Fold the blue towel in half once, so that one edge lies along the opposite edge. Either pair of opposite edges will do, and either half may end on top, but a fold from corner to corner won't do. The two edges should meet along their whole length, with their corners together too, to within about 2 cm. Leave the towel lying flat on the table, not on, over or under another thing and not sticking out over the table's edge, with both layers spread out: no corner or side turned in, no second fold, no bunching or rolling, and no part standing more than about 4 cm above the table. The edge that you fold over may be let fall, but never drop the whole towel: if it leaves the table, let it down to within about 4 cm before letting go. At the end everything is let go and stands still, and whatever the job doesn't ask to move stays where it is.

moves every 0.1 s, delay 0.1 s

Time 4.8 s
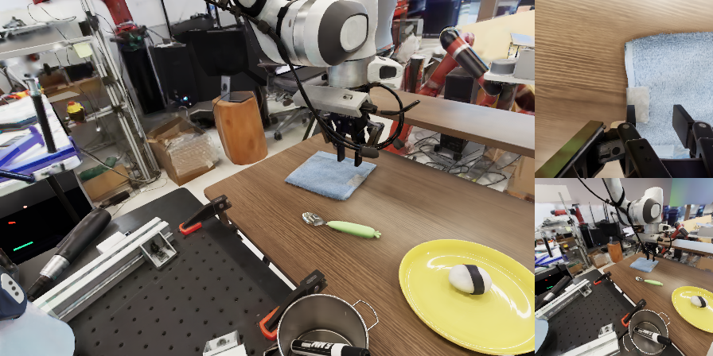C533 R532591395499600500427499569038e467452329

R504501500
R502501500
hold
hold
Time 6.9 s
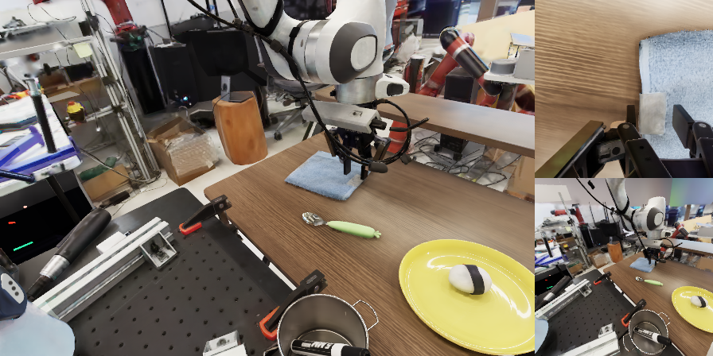C533 R535599393498600498426500568038e471459331

R507512505502500498500
R507513505502500498500
R507511505502500498500
R507508505503500498500
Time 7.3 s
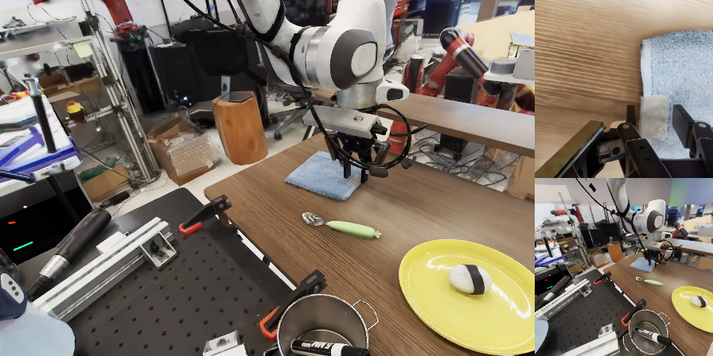C533 R535602393497600498426500567038e471460332

R508506505503500497500
R507504505503500497500
R507503504502500498500
R506503504
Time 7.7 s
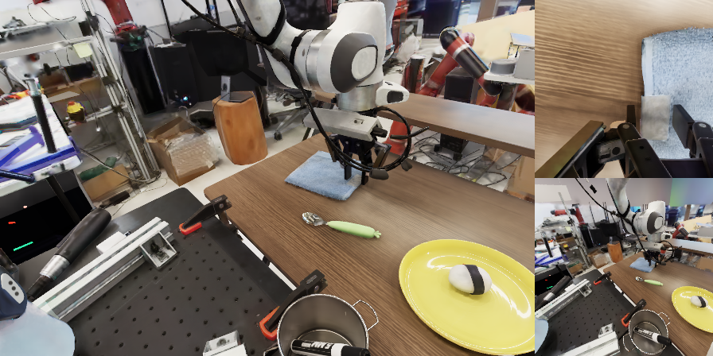C533 R535603393498600498426500567038e472461332

R505504503
R504503502
R502502501
hold
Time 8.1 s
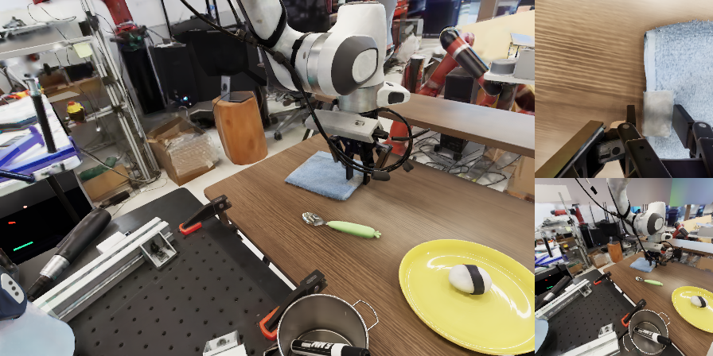C533 R536603394499600499426500567038e472462332

hold
hold
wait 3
R499500500500500500462
R499500500500500500462
